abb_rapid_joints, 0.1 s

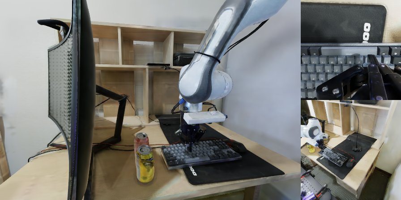R joints 16 10 4 -145 -3 153 22, 419 154 82, -4 -3 -100, 2 100 -3, 0. Camera 13 388 367, 97 -15 -16, -15 -99 0
MoveAbsJ [16.1,10.4,4.0,-145.2,-3.2,153.5,22.3], vmax, fine, tool0;
g_MoveTo 0.0;

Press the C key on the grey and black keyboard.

MoveAbsJ [15.0,10.7,4.3,-143.8,-1.8,155.0,19.2], vmax, fine, tool0;
g_MoveTo 0.3;
